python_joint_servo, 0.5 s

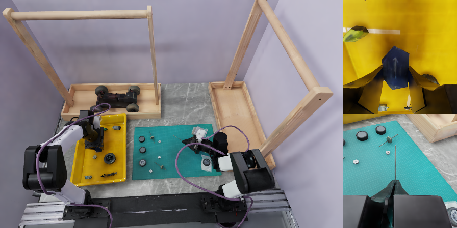R joints 6 85 12 57 -54 -20, 279 -144 88, 48 86 -15, 88 -47 11, 1. L joints -2 93 54 -36 0 -4, 295 300 39, 27 -1 -96, 6 -100 3, 38. Camera -156 -49 972, 57 -3 -82, -5 -100 1
right.servo_j([0.099, 1.483, 0.209, 0.993, -0.935, -0.342])
right.gripper.move(0.001)
left.servo_j([-0.028, 1.621, 0.949, -0.637, 0.008, -0.078])
left.gripper.move(0.038)

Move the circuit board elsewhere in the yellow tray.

right.gripper.move(0.000)
left.servo_j([-0.138, 1.739, 1.114, -0.709, -0.029, -0.194])
left.gripper.move(0.034)
